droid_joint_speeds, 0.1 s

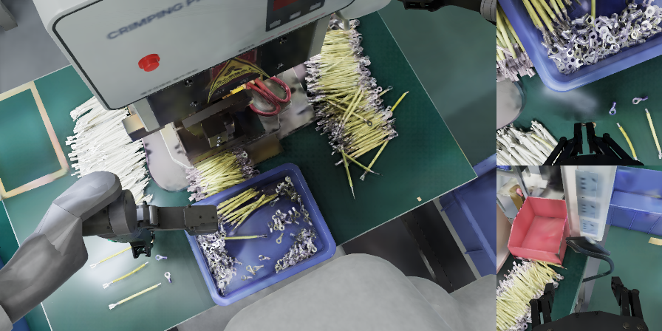R joints -2 32 31 -96 -2 40 63, 474 -431 144, 77 32 -56, 38 -93 0, 72. L joints -91 46 119 -115 -21 41 -50, 310 143 23, -3 -9 -100, -93 37 -1, 6. Camera 129 47 1061, 20 -10 -98, -45 -90 0

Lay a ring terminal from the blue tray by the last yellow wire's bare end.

[0.00, 0.00, 0.00, 0.00, 0.00, 0.00, 0.00, 0.00, 0.07, -0.05, 0.01, 0.07, 0.00, 0.01, 0.05, 1.00]
